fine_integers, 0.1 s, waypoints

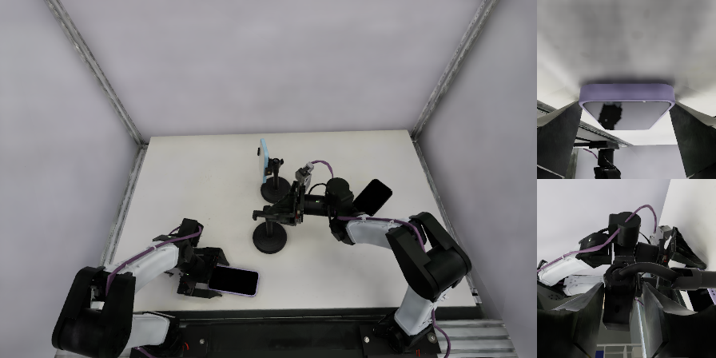R 293 28 197, 16 99 -5, 11 -7 -99, 39. L 169 189 11, -4 -25 -97, 99 -17 0, 91. Camera -81 20 904, 57 2 -82, -1 -100 -2
29289,2830,19720,-16232,317,-2118,3934,16875,18940,1079,22687,19072,-2861,9080

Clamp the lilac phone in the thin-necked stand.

29652,3023,20136,-16205,173,-2132,0,16741,18945,637,22693,19134,-2888,9134
